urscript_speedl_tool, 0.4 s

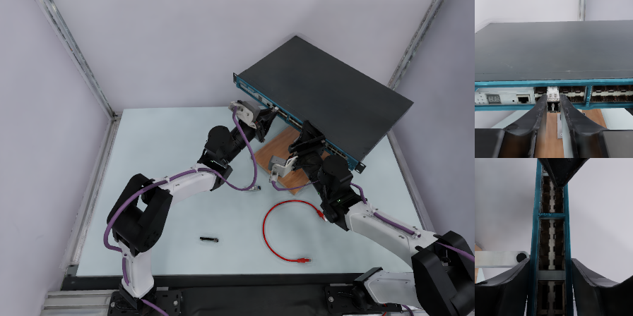R 168 633 523, -39 -4 92, 2 -100 -3, 42. L 79 614 577, 70 -29 66, 70 5 -72, 13. Camera 925, -2 83 56, 100 3 0

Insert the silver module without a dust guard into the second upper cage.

speedl(in_tool([0.000, 0.000, 0.000, 0.00, 0.00, 0.00]), a=5) # right
rq_move(153) # right
speedl(in_tool([-0.003, 0.000, 0.000, -0.01, 0.01, 0.02]), a=5) # left
rq_move(138) # left
